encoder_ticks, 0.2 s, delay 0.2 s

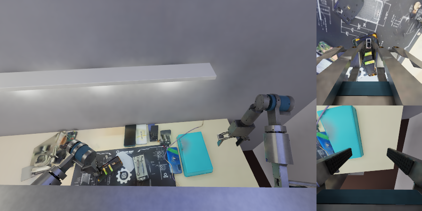R joints 124 -77 -88 -80 9 114 -6, 414 -387 192, -1 -1 -100, 1 -100 1, 92. L joints -82 -85 120 -96 0 87 -141, 310 332 21, 0 0 -100, 93 36 0, 14. Torso joints 223. Base. Camera 55 0 958, 64 -1 -77, 1 -100 2
3458,1171,1049,1143,2156,3350,1983,92,1118,1081,3412,957,2046,3032,440,14,223,0,0,2048

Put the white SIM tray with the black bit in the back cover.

3458,1171,1049,1143,2156,3350,1983,92,1118,1080,3412,964,2046,3027,440,8,223,0,0,2048
